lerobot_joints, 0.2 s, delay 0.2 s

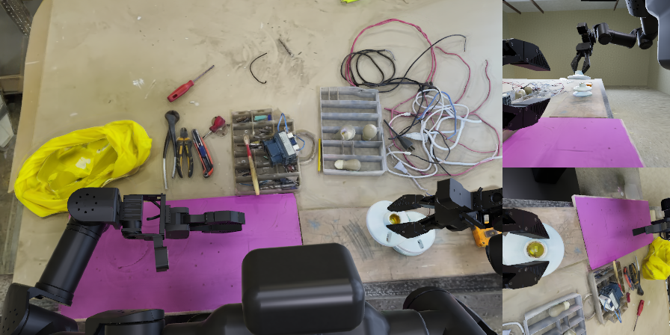R joints 47 -47 -45 -137 -16 29 80, 275 -297 167, 14 62 -77, 97 -25 -3, 40. L joints -13 52 -22 -98 -49 -70 -2, 295 69 165, 0 -98 -18, 1 18 -98, 49. Camera -2 58 1188, 39 -2 -92, -8 -100 -1
{"right_j1.pos": 47.1, "right_j2.pos": -47.2, "right_j3.pos": -44.8, "right_j4.pos": -137.0, "right_j5.pos": -15.9, "right_j6.pos": 29.1, "right_j7.pos": 80.1, "right_grip.pos": 37, "left_j1.pos": -13.4, "left_j2.pos": 52.3, "left_j3.pos": -22.2, "left_j4.pos": -97.6, "left_j5.pos": -48.9, "left_j6.pos": -70.5, "left_j7.pos": -1.9, "left_grip.pos": 46}

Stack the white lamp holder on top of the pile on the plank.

{"right_j1.pos": 50.7, "right_j2.pos": -47.9, "right_j3.pos": -50.4, "right_j4.pos": -137.6, "right_j5.pos": -11.5, "right_j6.pos": 32.1, "right_j7.pos": 82.2, "right_grip.pos": 0, "left_j1.pos": -13.6, "left_j2.pos": 52.5, "left_j3.pos": -22.5, "left_j4.pos": -97.6, "left_j5.pos": -49.0, "left_j6.pos": -70.3, "left_j7.pos": -1.6, "left_grip.pos": 46}
